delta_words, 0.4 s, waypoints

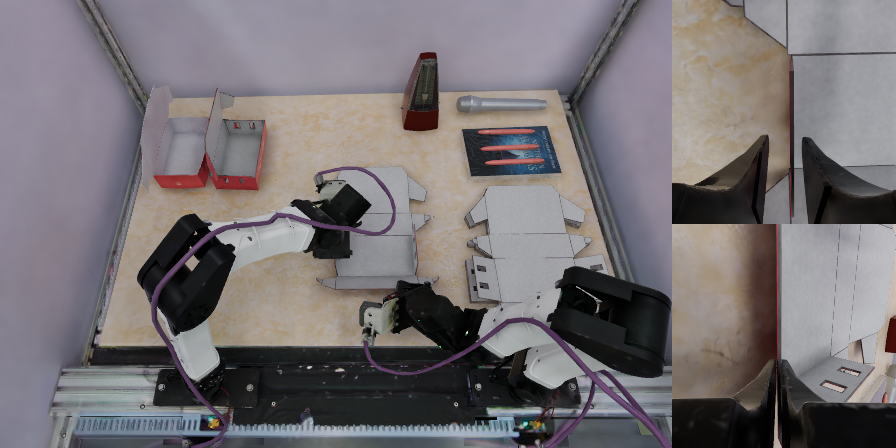R 102 936 367, -53 55 65, 0 -76 65, 2. L -38 923 448, 3 89 46, 100 -3 -2, 24. Camera 969, -3 87 49, 100 4 0

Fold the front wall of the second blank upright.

R right 0 tipaway 0 close 2 L right 6 up 8 away 10 tipaway 2 tipright 1 close 1
